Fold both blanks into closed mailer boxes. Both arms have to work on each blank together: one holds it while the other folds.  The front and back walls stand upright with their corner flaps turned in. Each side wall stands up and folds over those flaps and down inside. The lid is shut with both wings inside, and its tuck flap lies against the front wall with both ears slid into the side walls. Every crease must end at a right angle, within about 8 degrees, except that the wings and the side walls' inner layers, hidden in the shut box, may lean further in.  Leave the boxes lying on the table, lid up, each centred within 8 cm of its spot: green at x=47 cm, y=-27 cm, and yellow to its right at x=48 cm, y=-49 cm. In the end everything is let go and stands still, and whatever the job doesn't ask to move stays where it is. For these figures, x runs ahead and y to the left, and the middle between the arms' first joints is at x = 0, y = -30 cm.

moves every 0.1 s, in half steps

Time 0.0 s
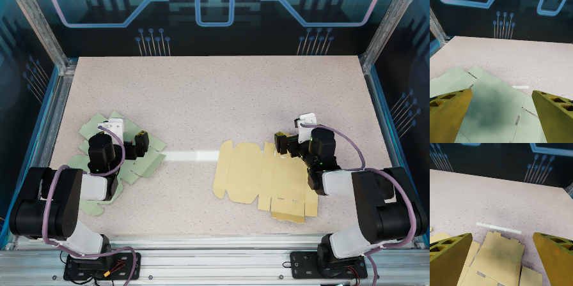C560 R564719389485543589598493520093 L432719390512539591599491491093

R501498501493486496500
R500494503484472493500
R500488506479460490495
R492472511480452489495
R484468504480446489494
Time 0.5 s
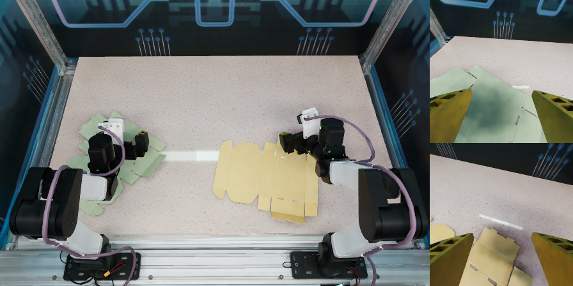C560 R567720391476554581594492533088 L432719390512539591599491491093

R482474496477442489494
R483484489474442489494
R483492486472442489494
R481512482467442490494
R484526476463442492494
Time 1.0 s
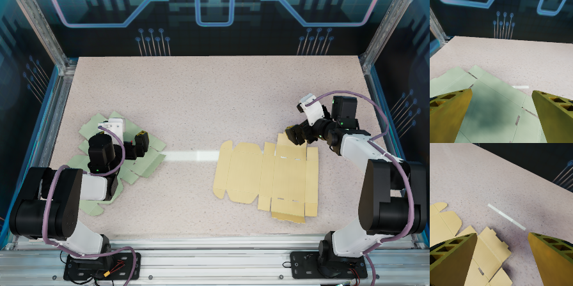C560 R567715394460566564579490560077 L432719390512539591599491491093

R486530472463444492494
R487526470465444493495
R487520470467444493494
R488518469466444495495
R488518466465444496494
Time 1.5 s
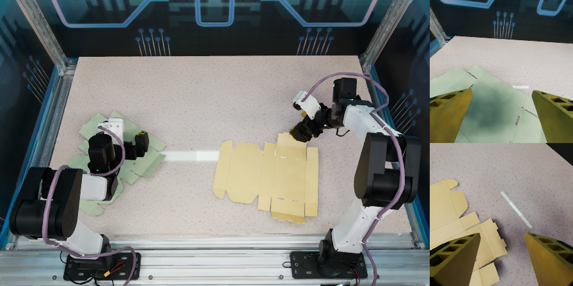C560 R567719396451579538557496582067 L432719390512539591599491491093

R490518465463446495500
R491518460462446496494
R491516458460448495495
R492516453459448493494
R492516451457448492500
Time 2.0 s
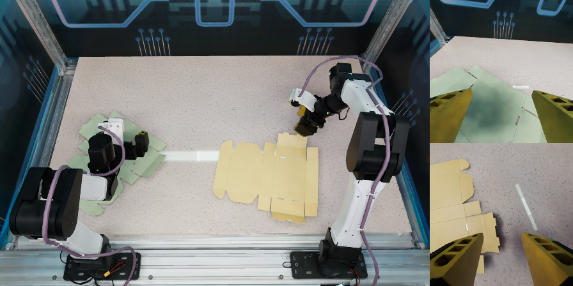C560 R568721398450586512531505595057 L432719390512539591599491491093

R492512448463462495500
R490508445470474499500
R491502444475484503500
R494498458480490503500
R493498468483494503500
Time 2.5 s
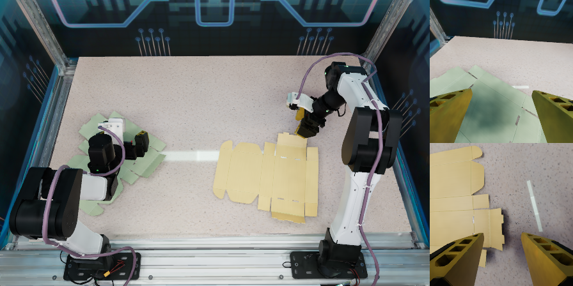C560 R567723395452588499520512597057 L432719390512539591599491491093

R494498472483496503500
R494500475486496503500
R494502477486498503500
R496502482490500502500
R494498489494500503500
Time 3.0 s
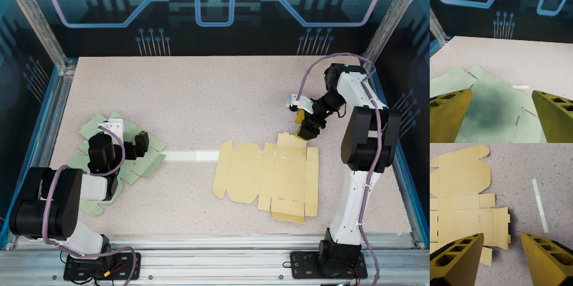C560 R567723392451587493518518597057 L432719390512539591599491491093

R496498496
R496498499
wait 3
R499526499494500503500
R500548494489500503500
R501560493486500503500
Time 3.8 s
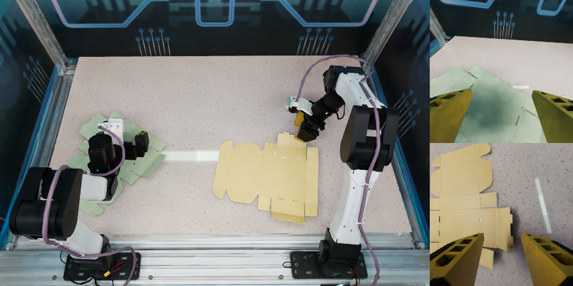C560 R567725391451587490518521596057 L432719390512539591599491491093

R501560496484500504495
R503550500484502504495
R503530506490502504500
R503516503492502503494
R500506497490502504495
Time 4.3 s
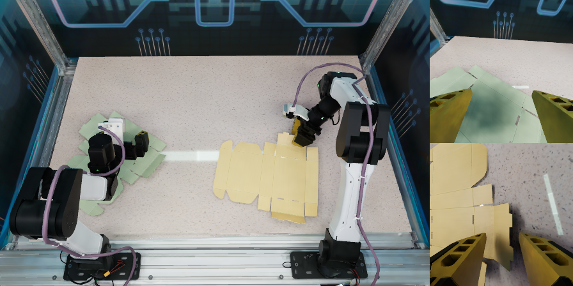C560 R567735391450585482517530594049 L432719390512539591599491491093

R498504490490502504494
R498508484489502503494
R500510483492500503494
R501510484492502503494
R501508482493502501494
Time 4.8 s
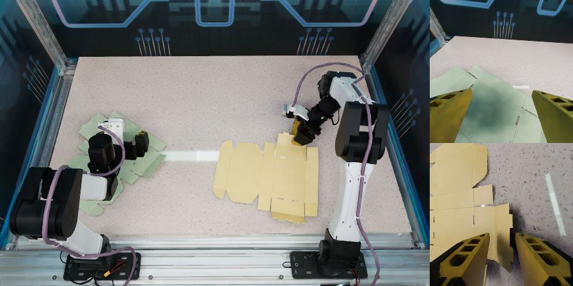C560 R566735391449584480517532593037 L432719390512539591599491491093

R500504477493502501494
R500502472493502501494
R500496472494502503494
R500492475497502500494
R504492479499500499494
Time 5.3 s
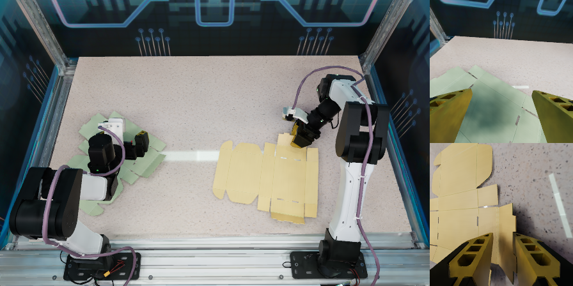C560 R565736388447582477516536592026 L432719390512539591599491491093

R506492486500500497494
R507492490501500496494
R507490493503500497494
R507490493503500497494
R508490497504500496494
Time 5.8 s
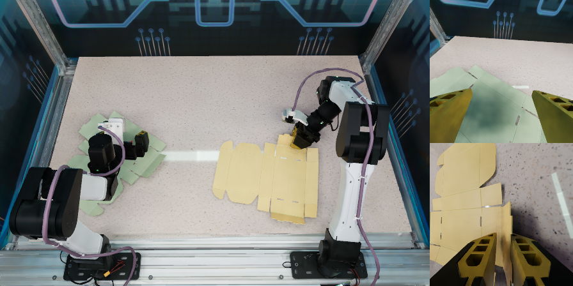C560 R565736386447581476516538591015 L432719390512539591599491491093

R507490501504500496494
R506488506507500496495
R504492507506500497495
R503496506504500499495
R501502504503500500495
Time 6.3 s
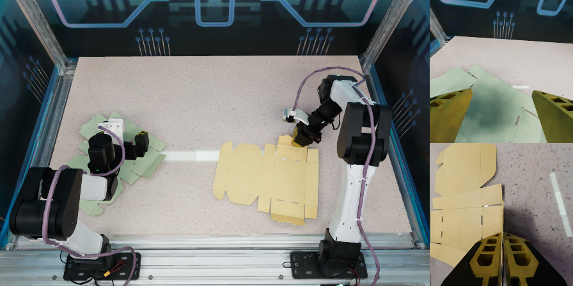C560 R566734386448583477517536592001 L432719390512539591599491491093

R501504504
R500504503
R500502503
R499502501500500500507
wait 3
R501494501496508501500 L528500503487504493495
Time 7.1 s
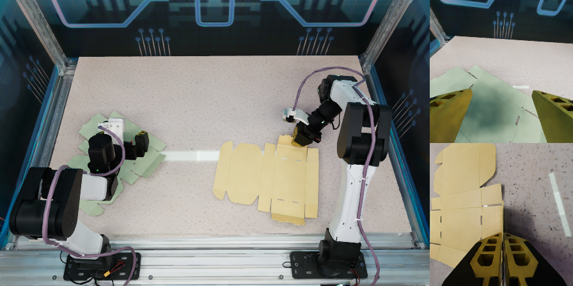C560 R566734386449583478517535592001 L432719390512539591599491491093

R503488503493516501500 L558500504473508485495
R501486499489532503500 L584494509462512479494
R501484496486546506500 L592486509457512475495
R501484490485556507500 L588496502452510475494
R499484493486560511500 L588512491445512474494
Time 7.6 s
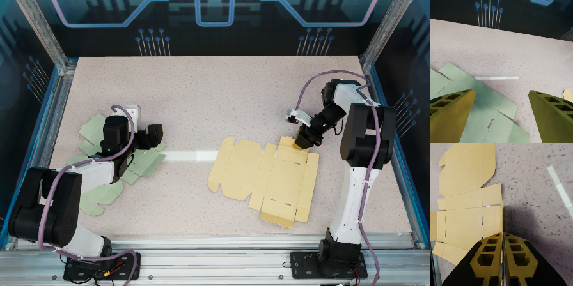C560 R567734383445582481533542585001 L447716394524554581597478487082

R494486494487562513500 L592518486440514472494
R490488496489564514500 L593524485440514472494
R489488494490564516500 L596528482437516472494
R487486496490564516500 L597528478437516472494
R487486496493564518500 L599522479437516472494
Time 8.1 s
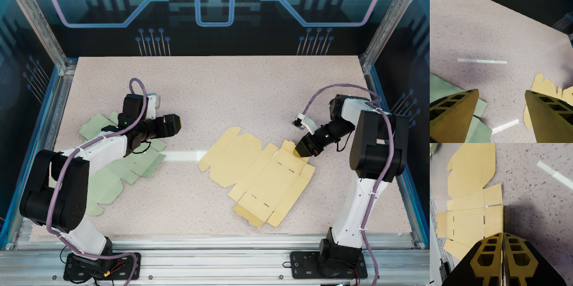C560 R566734376438578492555550567001 L463717396538569562591461487072

R486488494495564517500 L600516478439516471494
R483488492496564518500 L600514475439516471494
R482486493497562520500 L599512474437516472494
R477486495499562521500 L599512474437518472494
R477486495500564523500 L600510472437518472494
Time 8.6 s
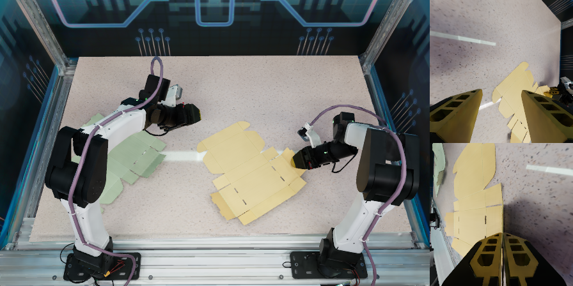C560 R562735366434574511572558537001 L483717399555576534582443494060

R473486493502564524500 L569512467450514479494
R472486495504562524500 L541512461463508486500
R469488500506558523500 L518510462474504492500
R470490510509550520500 L512506473482504496500
R473490516509540517500 L511504480487504496500
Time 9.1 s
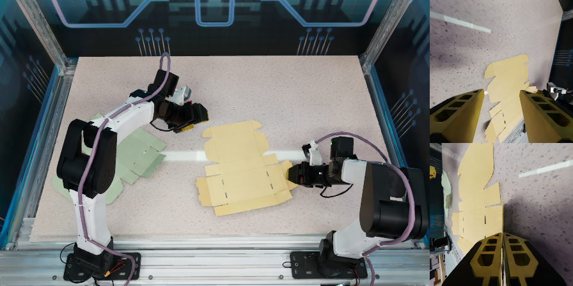C560 R557736357435569532575566510001 L488719396561577521578438500055

R482490521509532514500 L510504482489504497500
R489488523509528511500 L510502487491504497500
R492490520509524508500 L508502491494502497500
R492492517509522506500 L506502497
R493494516510520504500
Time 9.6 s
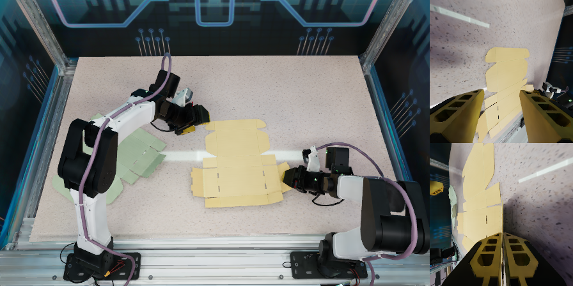C560 R553736355436565541571570500001 L490719394562576517577437502055

R496488516523516503500
R500482517535510501500
R503484517531508500500
R503486520523506500500
R503488523514504500500
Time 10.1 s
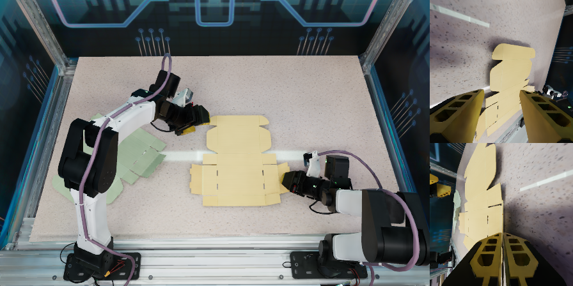C560 R553735354437559550570571505001 L490719394562576517577437502055

R502488521511504500500
R503488520510504498500
R503488520510502498500
R502490518510502498500
R502490516508502500500
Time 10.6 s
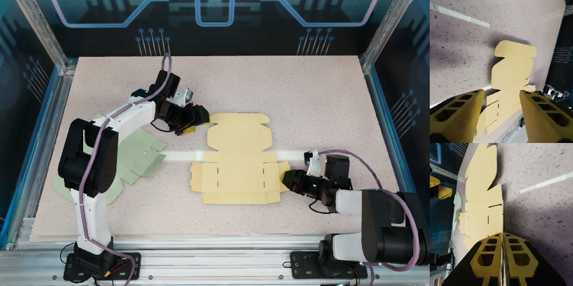C560 R553735356438558553571571506001 L490719394562576517577437502055

R502494513506500500500
R500498506
hold
hold
hold
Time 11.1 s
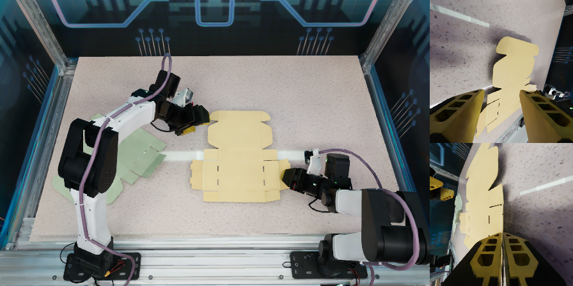C560 R553734357438557554571570507001 L490719394562576517577437502055

hold
hold
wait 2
L513528501501510501500
L524554501504518501500
L530566501504522501500
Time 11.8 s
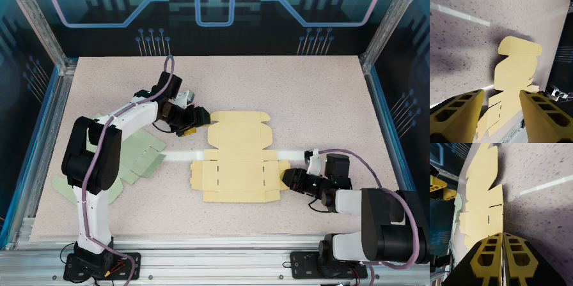C560 R553734357438557554571570506001 L490722395562577515578437502055

L528562500506518500500
L524546504508514497500
L527524510511510494495
L530516507510508496495
L540512500507506496494
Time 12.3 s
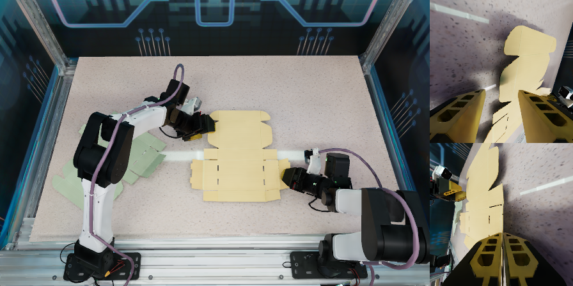C560 R553734357438557554571570507001 L494732395562578512578438497051

L547508498506506497495
R499508499486500500500 L534512502491502497494
R500514500472500500500 L516516510476500499494
R500514500473500502514 L500514508477498500495
R498514490480500500510 L493514490480500500500
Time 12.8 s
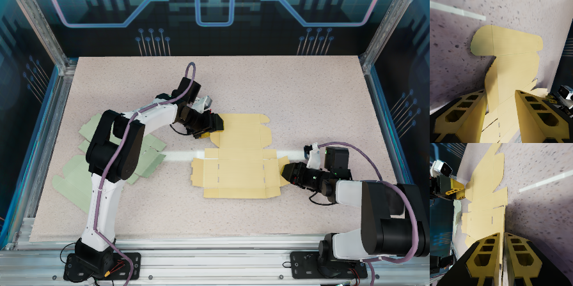C560 R553734360438560550571571502009 L502734397563577508577437495041

R497516480486500500505 L484512479483500500500
R498514482489500500500 L486508483486500500500
R498512484492500500500 L484508487489498500500
R498510487493500499500 L484506490489498500500
R498508490 L487506493492498500500
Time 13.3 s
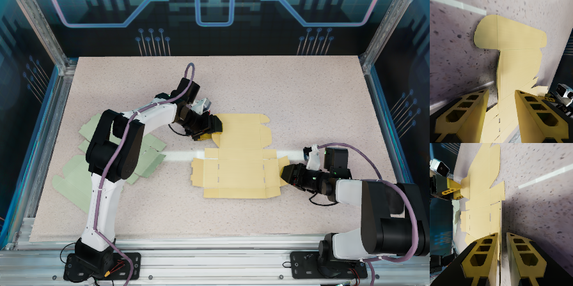C560 R553735358438562547570571500011 L501735396563577505577437499040

R510486493497500500512 L491506494
R523464494497502500512 L497504494
R540446494497502497511 L501504496
R552432495 L500504497
R523442494490490499496
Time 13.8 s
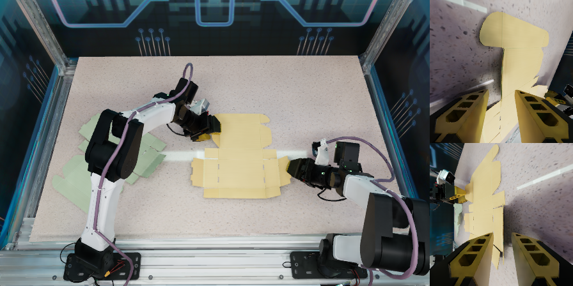C560 R559727360440564548572569498025 L500735395563577503577437500040

R487462485477478497495
R460480478467472496494
R453492474460470495495
R459498474459472491494
R466498478459474488494
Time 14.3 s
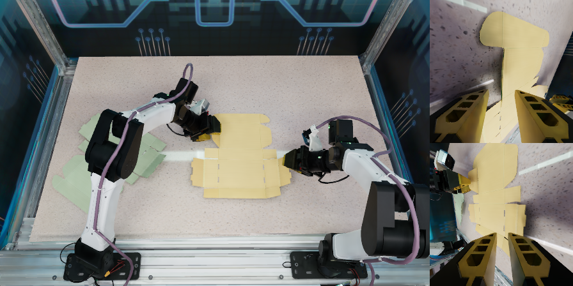C560 R552721360435571526574567500015 L500735395563577503577437500040

R453510476469484481494
R438522475479494476495
R428532474486502472495
R450528488490510476495
R463540506496516482500
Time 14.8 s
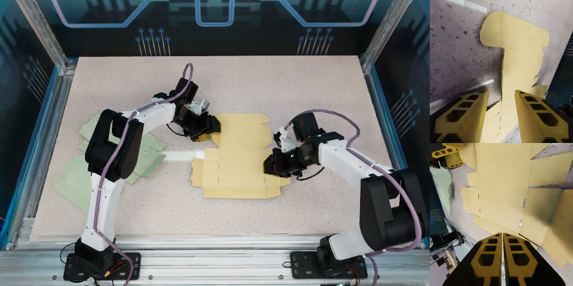C560 R538723355442581509581558505000 L500735395563577503577437500040

R468548516498518490500
R466558517500518494500
R468556513500514497500
R480536517504514499500
R487528521506512500500
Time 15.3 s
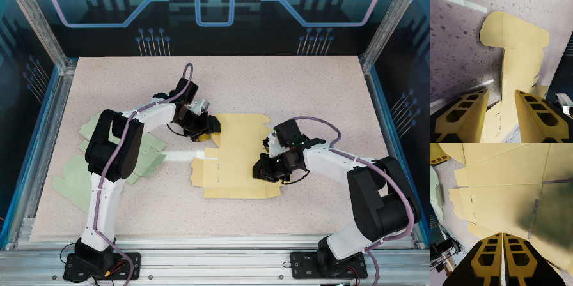C560 R531731355446583510584554500000 L500735395563577503577437500040

R490528518506512500500
R490534513504510499500
R493534507501508499500
R496524510501508499500
R500522511504508499500
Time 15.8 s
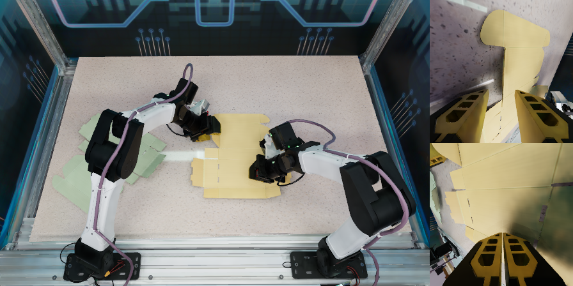C560 R529735356446583511584555499000 L500735395563577503577437500040

R502524510504508499500
R504524507501508499500
R506526506501506499500
R506524506501506499500
R506520506501506499500
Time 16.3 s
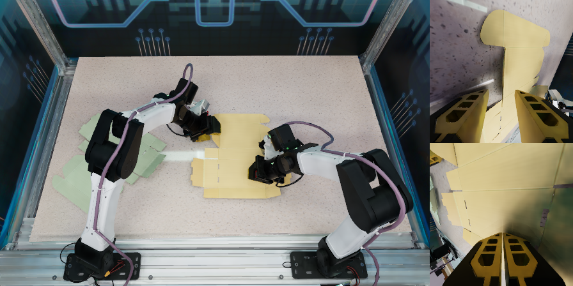C560 R529737357446583512584555499000 L500735395563577503577437501040

R504518504501506499500
R506518503500506497500
R506518503500506497500
R506518503500506497500
R506518503500506497500
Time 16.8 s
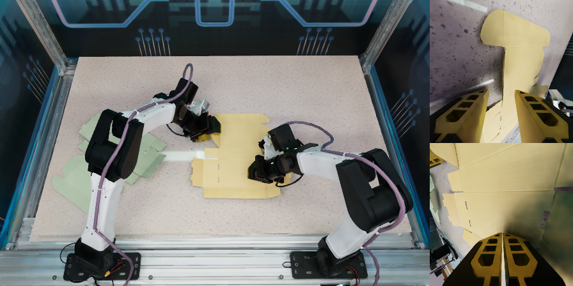C560 R529737357446583513584555500000 L500735395563577503577437501040

R507518501500506497500
R507516499499506496500
R507516499499504496500
R507516499
R507516499
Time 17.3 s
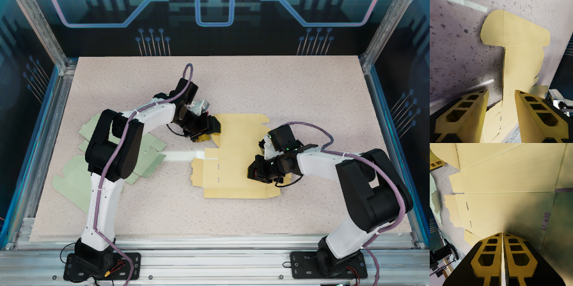C560 R528737357445582514583556499000 L500735395563577503577437501040

R508516497
R508516497
R508516497499504496500 L507504513500500500495
R508516497497504494500 L513510524500500500495
R510516496497504494500 L514510525503500500494
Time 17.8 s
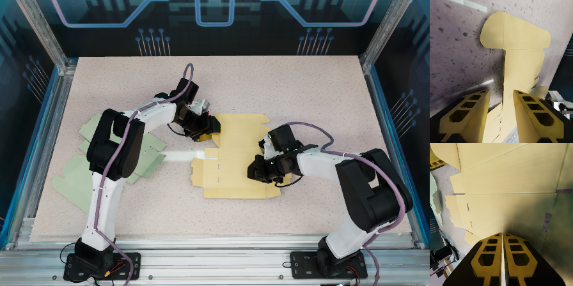C560 R528737358444582514583556499000 L501736396564577503577436501035

R510516496497502494500 L512510520501500501494
R510516496497502494500 L503510508500498503494
R510516496497502494500 L500506508500498503494
R510516496497502494500 L500506508501498504494
R510516496497502494500 L500504508503500503494
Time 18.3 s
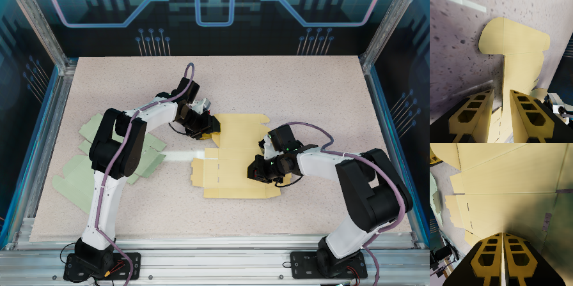C560 R528737358444582514583556499000 L502737397564577503577436501023

R510516496497502494500 L500502508503500503494
R510516496497502494500 L500502508503500503494
R510516496497502494500 L500500508503500503494
R510516496497502494500 L500498506503500503494
R510516496497502494500 L499498501501500501494
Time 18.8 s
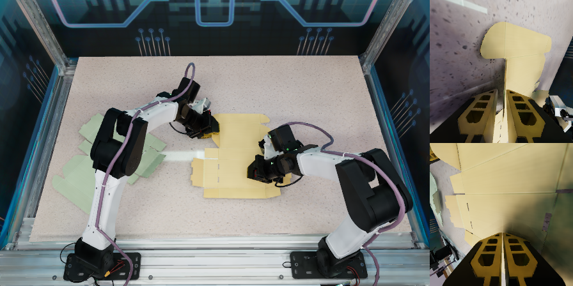C560 R528737358444582514583556499000 L502738398563577503577437501013

R510516496497502494500 L500496500501500501495
R510516496497502494500 L501494499500500500495
R510516496497502494500 L501494499500502500495
R510516496497502494500 L500496497500500500495
R510516496497502494500 L493502496
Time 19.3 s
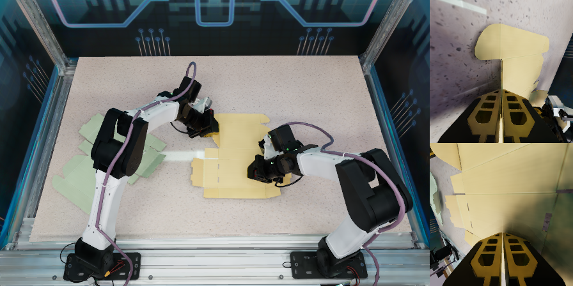C560 R528737358444582514583556499000 L503737399564577504577436500001

R510516496497502494500 L493502496
R510516496497502494500 L494502494
R510516496497502494500 L494502494
R510516496497502494500 L494490492499500501507
R510516496497502494500 L491478492
R510516496497502494500 L493464485
R510516496497502494500 L494452477
R510516496497502494500 L495442470
R511516494496504493500 L497434463
R513516493496504493500 L500438460
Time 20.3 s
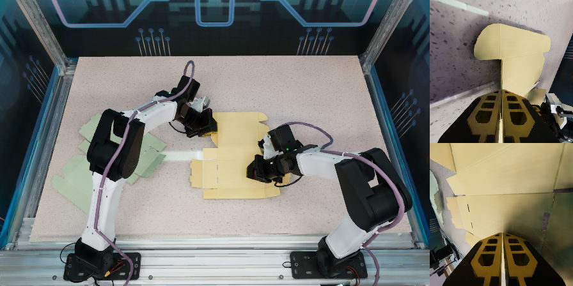C560 R527737358443581514582557499000 L501733397562578506578438501001

R514516494496504493500 L502448458
R514514494496504493500 L504460459496504496500
R513516493496504493500 L504470465494504497500
R513516493496502493500 L502476463496504499500
R513514493496502493500 L504478462496504499500
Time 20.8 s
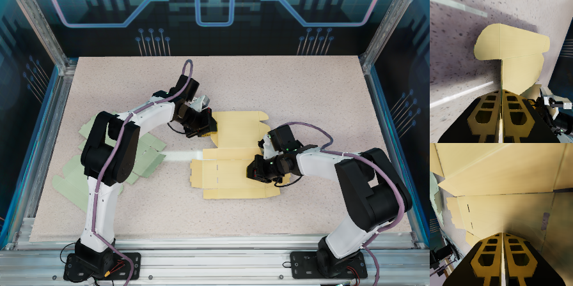C560 R527737358443581514582557499000 L501729394563577507578437500001

R513516493496504493500 L502480463496504499500
R513514493496502493500 L502484466494504500500
R513516493496502493500 L504488470496504499500
R513514493496504493500 L503488472496504499500
R513514493496502493500 L503488472494504500500
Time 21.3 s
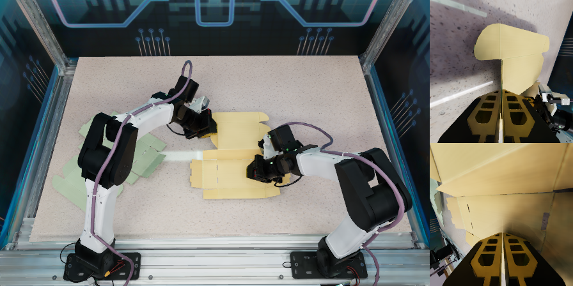C560 R527737358443581514582557499000 L501728393563577507577437500001

R513514493496502493500 L503490475494504500500
R513514493496502493500 L504490476494504500500
R511514491496502493500 L503490475494504500500
R513516493496502493500 L504490476494504500500
R513516493496502493500 L504492479494504500500
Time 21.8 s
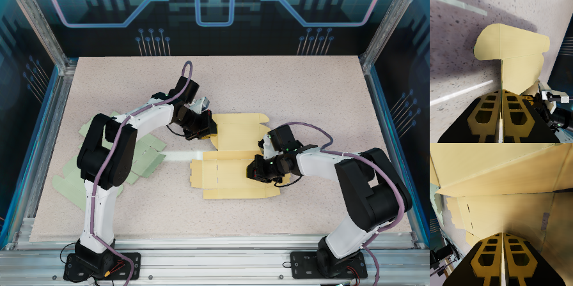C560 R527737358443581514582557499000 L501727391563578506578437501001

R513514493496502493500 L503494486
R511514491496502493500 L503496494
R511514491496502493500 L503496500
R513514493496502493500 L503496503
R513514493496504493500 L503496503
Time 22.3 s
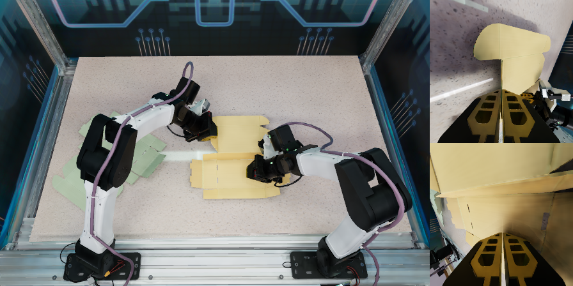C560 R527737358443581515582557499000 L501727389562578504578438502001

R513514493496502493500 L503496503
R513514493496502493500 L503496503
R513516493496504493500 L503496503
R513516493496502493500 L501496504
R513514493496502493500 L501496504
R513514493497502492500 L501496504
R511516491496502493500 L501498504
R513516493496502493500
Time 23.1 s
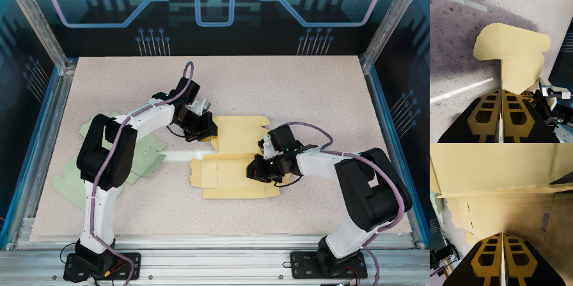C560 R527737358443581515582558499000 L501727389563578503578437501001

R514516491496502493500
R514514491496502493500
R513516490496502493500 L499500501
R513516490496502493500 L500500500
R513514490496502493500
R514516491496502493500
R514516491496502493500 L503496503503496503514
R511514491496502493500 L509492506504496507513
R511514491496502493500 L517484508507492521524
R513514490496502493500 L526476511510490535516
R514516491496502493500 L530472521515486539515
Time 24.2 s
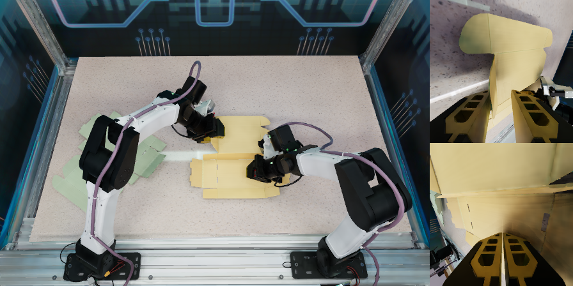C560 R527737358443581515582558499000 L505724387557582504582443496031

R514516491496502493500 L521482524513484538507
R513514493496502493500 L504508521507480538500
R511514491496502493500 L492526520502478535500
R511514491496502493500 L493534521500478540500
R513516490496502493500 L499534518500480542500
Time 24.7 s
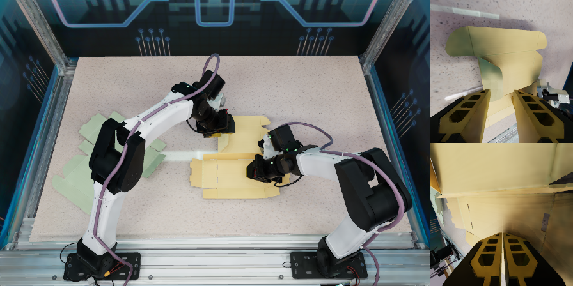C560 R527737358443581515582558499000 L509720388543590509590457493036

R514516491496502493500 L500528520503482537500
R514516491496502493500 L494526514502482533500
R513514490496502493500 L486528514500482528500
R511514491496502493500 L486526520500480523500
R513516490496502493500 L489526520502482518500
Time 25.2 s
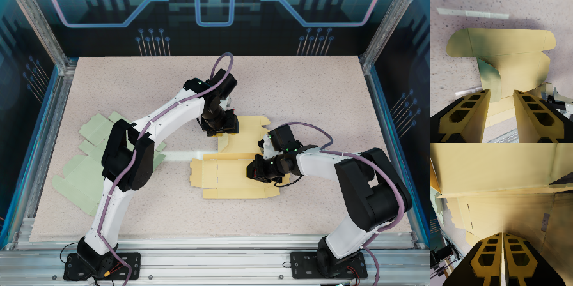C560 R527737358443581515582558499000 L510720388533594509594468493036

R514516491496502493500 L492526517503484514500
R514516491496502493500 L495522517503484511500
R513514490496502493500 L496522518504484510500
R511514491496502493500 L497518517503486508500
R513514490496502493500 L497512514503490506500
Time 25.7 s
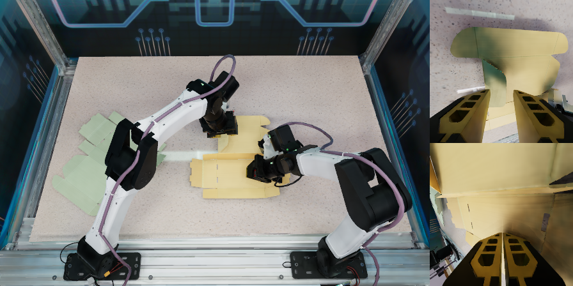C560 R527737358443581515582558499000 L509723389527596511596473498036

R514514491496502493500 L500502511503494503500
R514516491496502493500 L500496506
R513516490496502493500 L500496503
R513516490496502493500
R513516490496502493500
R514516491496502493500
R513514490496502493500
R513516490494502492500
R513516490494502492500
R514514491496502493500
R514516491496502493500
R514514491496502493500
R513516490494502492500 L487470490
R513514490496502493500 L474438483
